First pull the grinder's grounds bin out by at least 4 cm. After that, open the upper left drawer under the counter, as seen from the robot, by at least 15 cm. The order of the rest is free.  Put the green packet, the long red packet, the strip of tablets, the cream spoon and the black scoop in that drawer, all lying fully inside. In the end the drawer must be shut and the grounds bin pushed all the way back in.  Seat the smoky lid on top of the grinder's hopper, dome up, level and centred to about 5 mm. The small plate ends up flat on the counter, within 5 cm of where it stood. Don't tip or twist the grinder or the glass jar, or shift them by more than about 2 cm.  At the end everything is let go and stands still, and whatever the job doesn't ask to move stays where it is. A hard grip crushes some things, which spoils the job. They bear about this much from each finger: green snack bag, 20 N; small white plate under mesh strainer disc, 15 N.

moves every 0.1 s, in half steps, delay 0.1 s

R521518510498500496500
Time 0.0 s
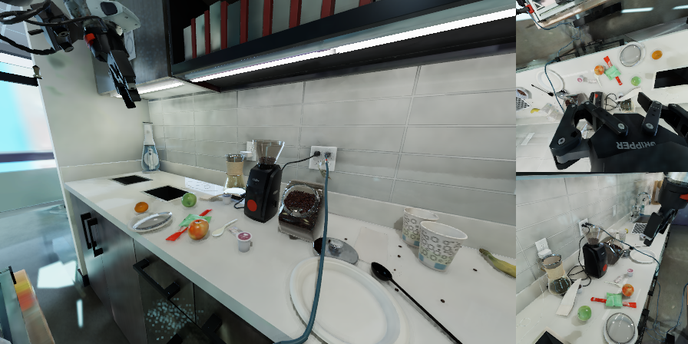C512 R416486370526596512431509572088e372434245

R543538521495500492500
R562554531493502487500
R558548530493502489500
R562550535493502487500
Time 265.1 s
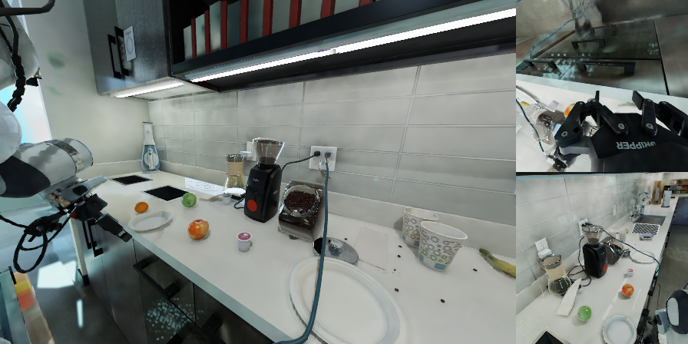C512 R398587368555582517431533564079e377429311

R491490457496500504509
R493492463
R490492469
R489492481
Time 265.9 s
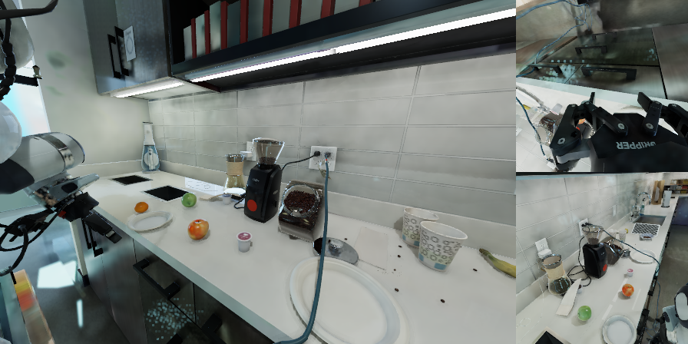C512 R396585362553583516430533563088e383426308

R504502504
R502504504
R502504504
R502504504
R500504504
R500504504
R500502504
R502502504
R502502504
R500502504
R500502504
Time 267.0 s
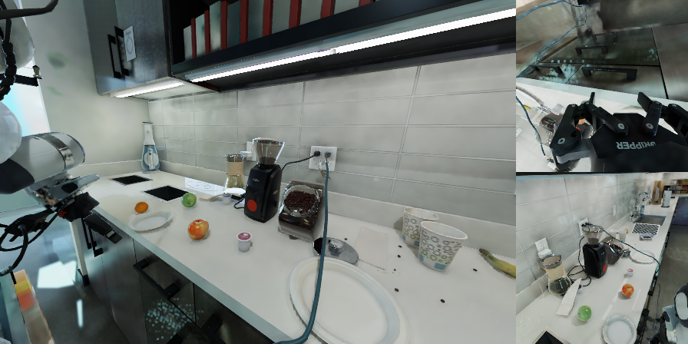C512 R397585362554583516430533563088e383426308

R500502504
hold
hold
hold
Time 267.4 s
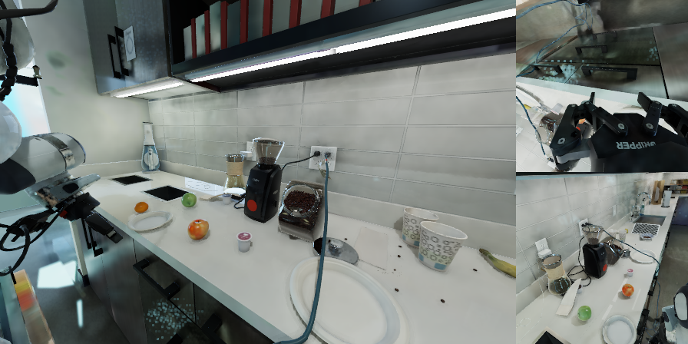C512 R397585363554583516430534563088e382426308

hold
hold
hold
hold
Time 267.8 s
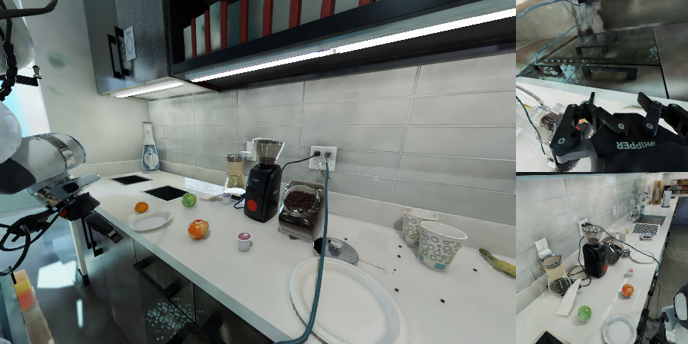C512 R397586363554583516430534563088e382426308

done
